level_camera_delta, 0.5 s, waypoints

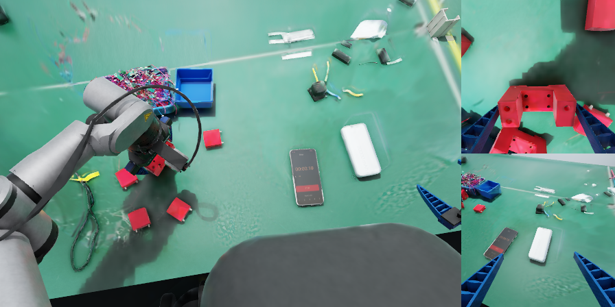R 420 629 146, -40 58 71, 87 0 49, 101. L -195 834 255, 7 100 -4, -53 1 -85, 101. Camera 873, 0 95 30, 100 0 0

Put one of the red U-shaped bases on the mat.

L502501499499499500448
